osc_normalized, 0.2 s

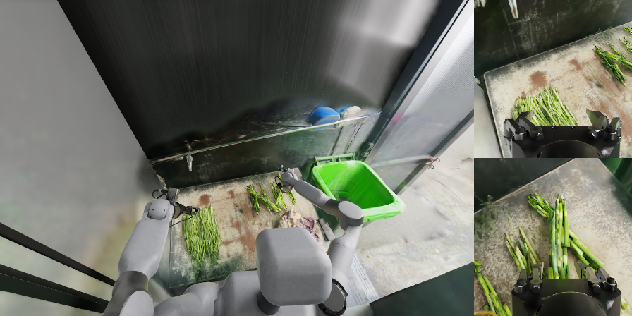R 682 -243 39, 38 -7 -92, -35 -93 -7, 52. L 409 320 332, 51 -17 -84, -27 -96 3, 88. Camera -84 74 1210, 69 0 -73, -4 -100 -4

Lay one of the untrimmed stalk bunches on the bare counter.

[0.018, -0.007, -0.055, 0.003, -0.003, 0.001, -0.12, 0.000, 0.000, 0.000, 0.000, 0.000, 0.000, -1.00]
